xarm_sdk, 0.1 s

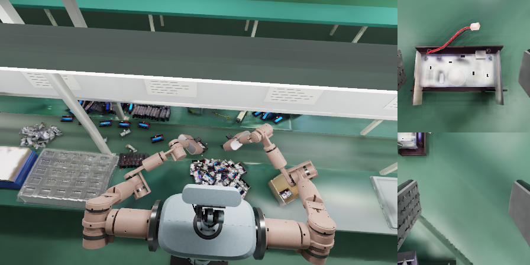R 564 -119 114, 36 34 -87, 69 -72 0, 64. L 587 46 34, 44 -44 -78, -71 -70 -1, 82. Camera -125 34 1286, 54 2 -84, 7 -100 2
right.set_servo_cartesian([564.3, -118.8, 113.6, -179.8, -29.7, 43.8])
right.set_gripper_position(661)
left.set_servo_cartesian([587.2, 45.5, 33.5, -179.5, -38.7, -45.8])
left.set_gripper_position(850)

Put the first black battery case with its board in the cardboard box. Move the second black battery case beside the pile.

right.set_servo_cartesian([572.5, -48.8, 103.0, -179.7, -29.9, 44.2])
right.set_gripper_position(667)
left.set_servo_cartesian([593.2, 78.8, 71.3, -179.1, -38.5, -48.1])
